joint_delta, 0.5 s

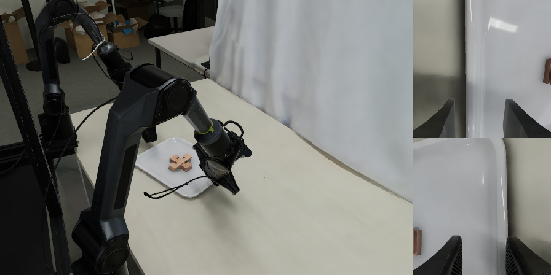R joints 17 114 -51 78 31 -66, 340 -88 47, 21 59 -78, 30 -80 -52, 27. L joints -3 99 -30 -71 31 36, 247 169 46, 15 -51 -85, 29 -80 53, 26. Camera -21 -738 656, 39 74 -55, 89 -46 0

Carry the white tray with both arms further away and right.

R503523501543493452500 L486531503428486568499
